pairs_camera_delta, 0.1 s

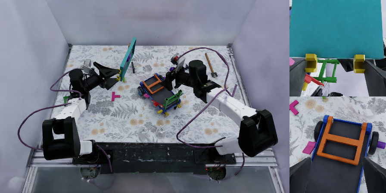R 109 -90 911, -72 -32 62, 66 -60 46, 67. L -142 -106 888, 71 -55 44, 17 -47 -86, 71. Camera 937, -1 -50 -86

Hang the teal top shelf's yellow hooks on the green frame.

R: position x=-27 y=-32 z=-13 rotation rx=-4.0 ry=-6.5 rz=+13.8 grip=+1 | L: position x=+22 y=+2 z=-17 rotation rx=-2.3 ry=+9.4 rz=-3.0 grip=-41
